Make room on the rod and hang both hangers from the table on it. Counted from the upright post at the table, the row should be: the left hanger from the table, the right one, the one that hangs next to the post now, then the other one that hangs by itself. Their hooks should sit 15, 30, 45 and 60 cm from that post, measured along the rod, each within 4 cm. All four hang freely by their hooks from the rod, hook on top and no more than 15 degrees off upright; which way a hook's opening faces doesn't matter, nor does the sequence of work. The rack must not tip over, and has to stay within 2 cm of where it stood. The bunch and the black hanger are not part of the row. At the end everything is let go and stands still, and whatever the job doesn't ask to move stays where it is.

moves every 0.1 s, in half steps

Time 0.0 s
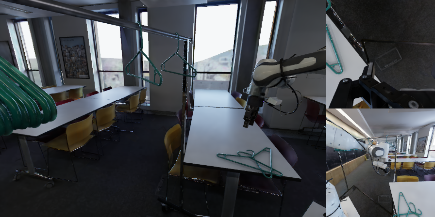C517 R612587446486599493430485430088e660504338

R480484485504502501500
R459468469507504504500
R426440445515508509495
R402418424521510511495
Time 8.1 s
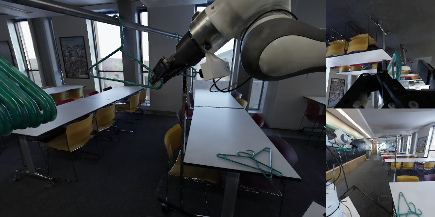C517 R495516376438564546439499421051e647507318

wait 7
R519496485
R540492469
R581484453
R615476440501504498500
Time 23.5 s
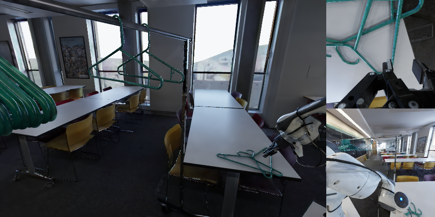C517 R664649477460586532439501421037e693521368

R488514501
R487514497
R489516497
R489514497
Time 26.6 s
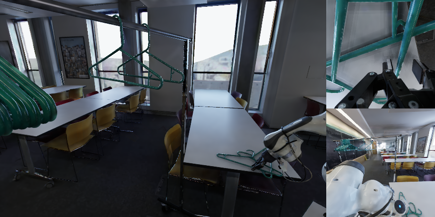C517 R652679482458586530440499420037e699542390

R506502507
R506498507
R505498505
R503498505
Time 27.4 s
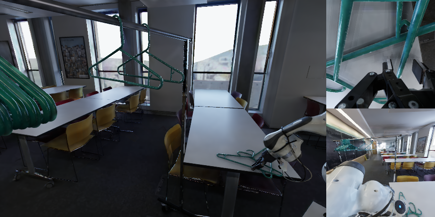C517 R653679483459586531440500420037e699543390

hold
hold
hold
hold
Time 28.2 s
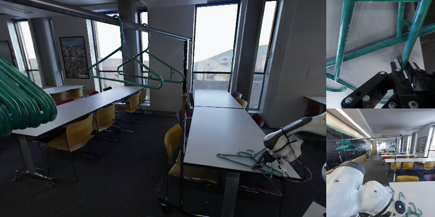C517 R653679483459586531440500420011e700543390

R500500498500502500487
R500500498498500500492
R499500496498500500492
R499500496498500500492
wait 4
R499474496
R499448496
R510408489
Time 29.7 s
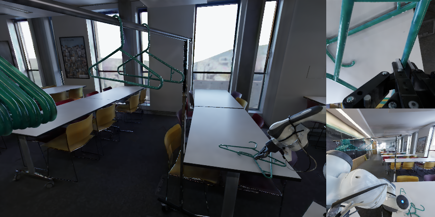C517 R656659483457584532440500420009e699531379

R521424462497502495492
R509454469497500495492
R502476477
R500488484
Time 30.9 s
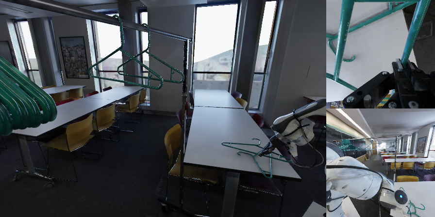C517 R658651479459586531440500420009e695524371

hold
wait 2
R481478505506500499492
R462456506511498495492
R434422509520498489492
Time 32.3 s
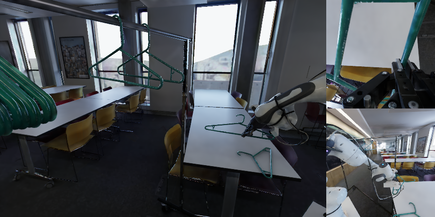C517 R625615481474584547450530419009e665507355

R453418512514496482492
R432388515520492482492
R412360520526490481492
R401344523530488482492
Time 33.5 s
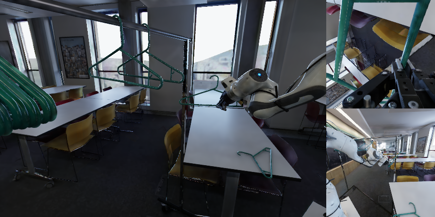C517 R581564485484558580475576440009e653504343

R399318526563490494492
R398318530564490492492
R395318535566490491492
R394320537565490489492
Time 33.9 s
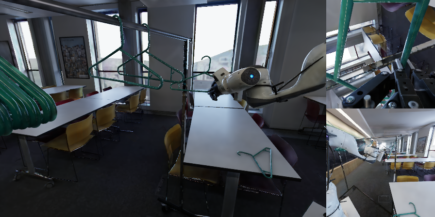C517 R568546487483536592482591462009e649504343

R392322538563490488492
R404334537555490488492
R411348533548490488492
R428370527540492488492
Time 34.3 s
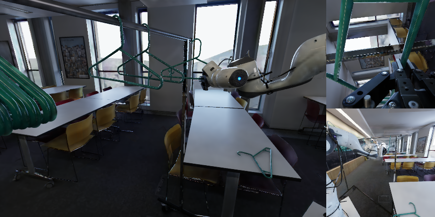C517 R555526491481511597491599487009e645505348

R441390521532492490492
R460416512523494494492
R474434504516496498492
R485446500512496499492
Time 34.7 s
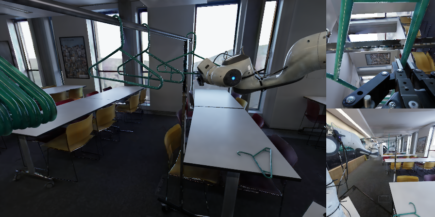C517 R549519494479503598496600496009e642506352

R488450495510496499492
R490452492510496499492
R492454492510496499492
R492462494508498500492
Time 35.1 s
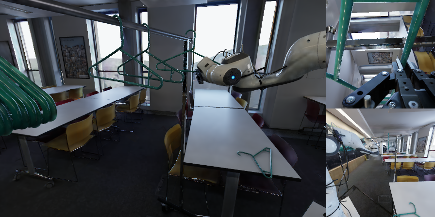C517 R548515494478500598496600499009e641506352

R497474495
R501488496
R504496499
R506500499
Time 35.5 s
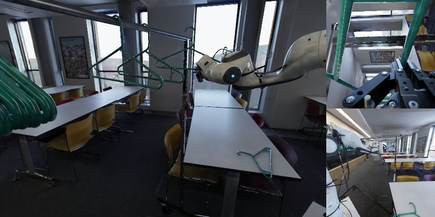C517 R547512494478498597496600501009e641506352

R506502499
R504502499
R503502497
R503502497
R503502497
R503502497
R503502497
R503502497
R480496503500498500492
R455490511
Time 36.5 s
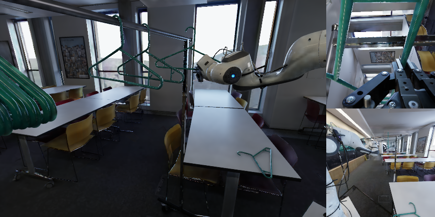C517 R547512494478498597496600501009e641506353

R429486520
R408484534500496500492
R398496545
R395508551
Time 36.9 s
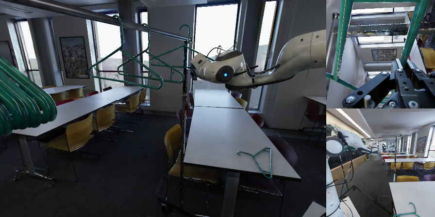C517 R537510495476496597495600502009e637508357

R419532547
R442550540
R467552531
R479544522
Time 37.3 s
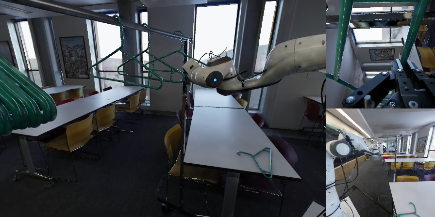C517 R530517498476498597496600501009e633510363

R486522516
R488510511
R488508509
R488508509
R488508509
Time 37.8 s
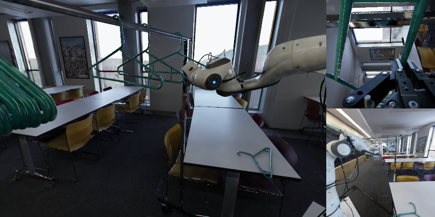C517 R530519499476497597496600502009e632511364

R488508509
R490506509
R494504508
R498502507
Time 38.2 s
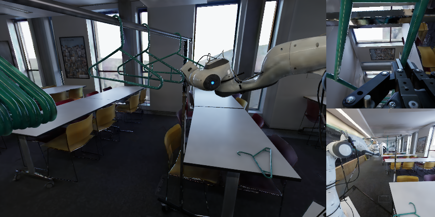C517 R528519500476497597496600502009e631511365

R501502504
hold
hold
hold
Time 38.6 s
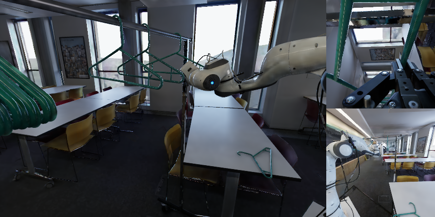C517 R528519500476497597495600502009e631512365

hold
R502502500500500500531
R502502500500500500531
R502502500500500500530
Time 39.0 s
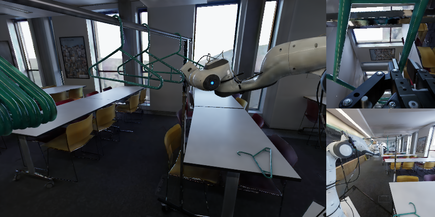C517 R528520501476498597495600501025e631512365

R501500498500500500520
R499496496500500500510
R499496496
R499496496
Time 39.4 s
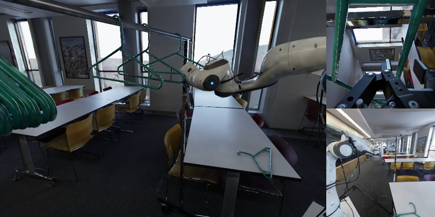C517 R528520501476498597496600501040e631512365

R501496496
R501496498
R501496498
R501496498
R501496498
R501498498
R509498471
R515500445
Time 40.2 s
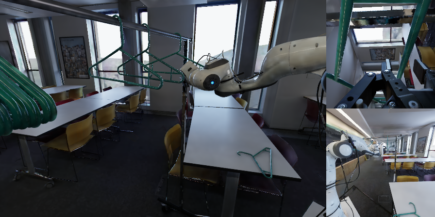C517 R528519499476497597495600502040e632511364

R529518412497502503500
R544536390495504505500
R567586400491514515500
R586628418489522521500
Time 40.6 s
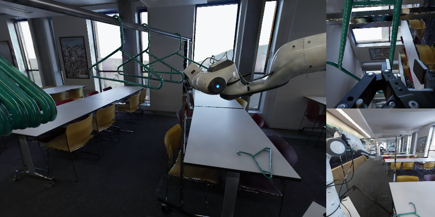C517 R531524487477499597492600499040e636508356

R604658438486528526500
R616668452485532531500
R628658461484534535500
R638644465483536537500
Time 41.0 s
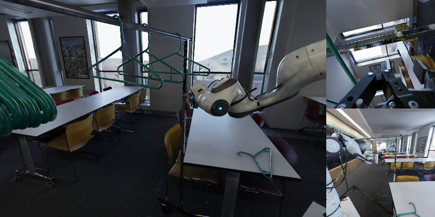C517 R546550482492506600477597493040e639506350

R647628469484538541500
R654618473482540544500
R663612477483542546500
R668606480481544546500
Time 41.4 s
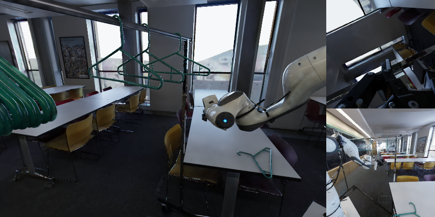C517 R567569479509516598456589489040e642505348

R669604482481546548500
R669602482480546551500
R665602483480548551500
R659604482480546551500
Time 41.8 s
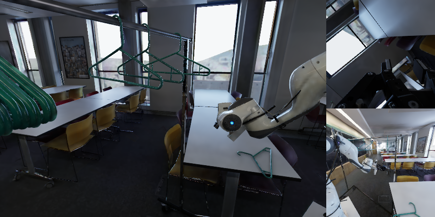C517 R592586478527531591434574494040e645505346

R652604482478546551500
R650604482478546553500
R648602483478546553500
R646602483478546553500
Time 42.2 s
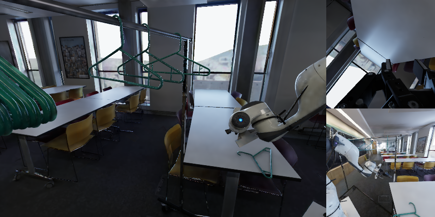C517 R614602477537550578417555504040e648505347

R644604482478546553500
R644606482478546551500
R643610484478546551500
R643614486478546551500
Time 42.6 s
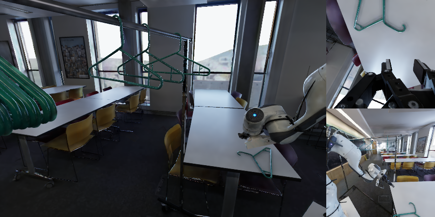C517 R637617474538568563408534520040e651505350

R644618490477546549500
R645622492477544549500
R639620494478542545500
R635618496480538542500
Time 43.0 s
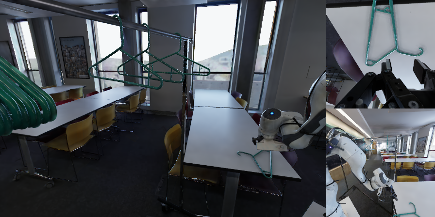C517 R659634471531583546409513539040e654507359

R620606500482532535500
R607592508485528529500
R585576511489520521500
R569562511491514515500
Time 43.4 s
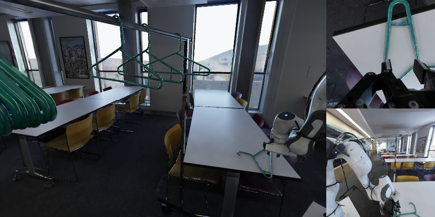C517 R675647470523591535415502552040e656510369

R542542510494508508500
R521524511495502503500
R509512510
R504506509
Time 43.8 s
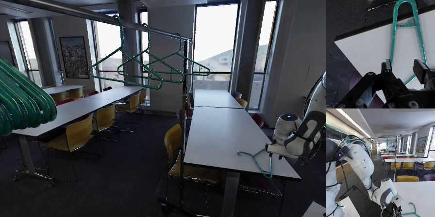C517 R678650471521592533416500555040e657512373

R506506507
R507506504
R507506504
R505506503
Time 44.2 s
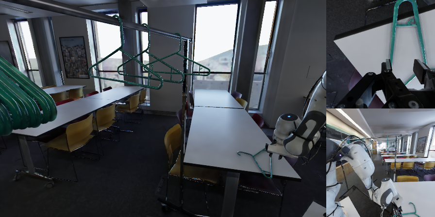C517 R679650471521592533416500554040e657512374

R502504501
hold
hold
hold
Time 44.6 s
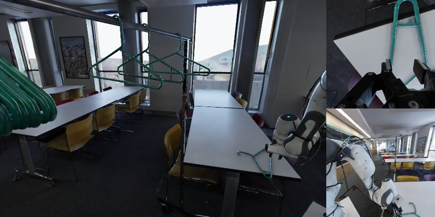C517 R679651472521592532416501554040e657513375

hold
R509526510
R514554521
R517566527
R519582534
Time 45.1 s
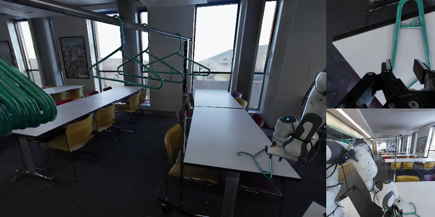C517 R681656473521593531416502554040e656516380

R518590539
R513578536
R508574531
R504564524
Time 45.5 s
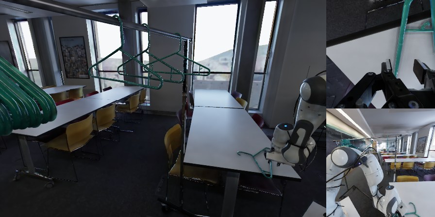C517 R683667476521593530416502554040e655523391

R501552518
R500544515
R499536511
R500528508
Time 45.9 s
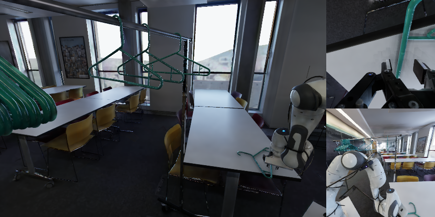C517 R684676478521593531415502553040e652530398

R500518508
R500514506
R498512507504502501500
R498512507504502501500
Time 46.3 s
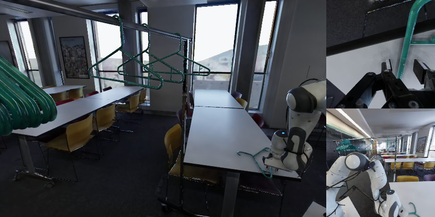C517 R684678478521593531415502553040e651532400

R497514505505504503500
R497516505505504503500
R499512504504504501500
R499512502
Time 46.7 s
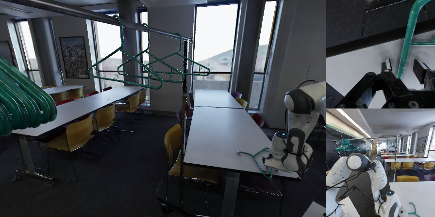C517 R684679478521592532415501553040e650534401

R498510500
R498512500
R498512499
R498512499
